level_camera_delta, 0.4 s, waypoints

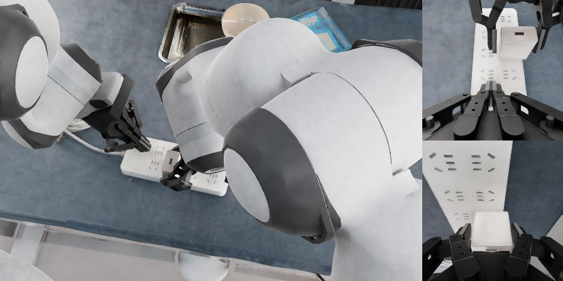R -79 961 512, -56 82 14, -24 1 -97, 58. L -144 965 568, 56 82 -14, -24 0 -97, 1. Camera 1018, 0 86 51, 100 0 0

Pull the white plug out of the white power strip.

R500500500500500500449 L530498485500500501499
